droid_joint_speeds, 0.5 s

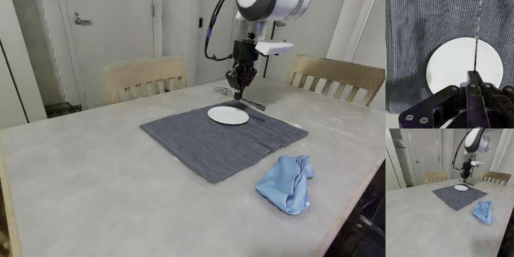R joints 1 26 -4 -117 5 144 -10, 600 -34 92, 0 1 -100, -3 100 1, 2. Camera 207 511 325, 65 -59 -48, -65 -76 5

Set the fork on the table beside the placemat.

[0.00, 0.00, 0.00, 0.00, 0.00, 0.00, 0.00, 1.00]
